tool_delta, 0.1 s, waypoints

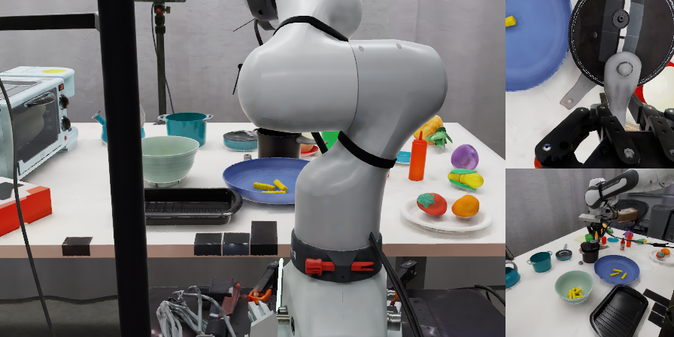R 139 365 1518, -4 100 -2, -13 2 99, 34. Camera 480, 0 31 95, 100 0 0

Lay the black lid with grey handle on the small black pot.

R500500519499500500467
